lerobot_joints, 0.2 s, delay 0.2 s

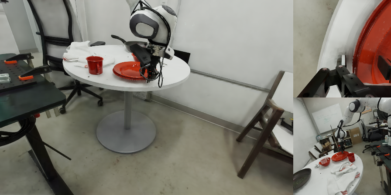R joints -40 58 7 -85 15 135 -31, 587 -324 23, 8 30 -95, 26 91 31, 54. Camera 22 -762 341, 69 50 -52, 64 -76 11
{"j1.pos": -39.8, "j2.pos": 57.7, "j3.pos": 7.3, "j4.pos": -84.7, "j5.pos": 14.8, "j6.pos": 135.4, "j7.pos": -31.0, "grip.pos": 62}

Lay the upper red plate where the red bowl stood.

{"j1.pos": -39.8, "j2.pos": 57.7, "j3.pos": 7.3, "j4.pos": -84.7, "j5.pos": 14.8, "j6.pos": 135.5, "j7.pos": -31.2, "grip.pos": 58}
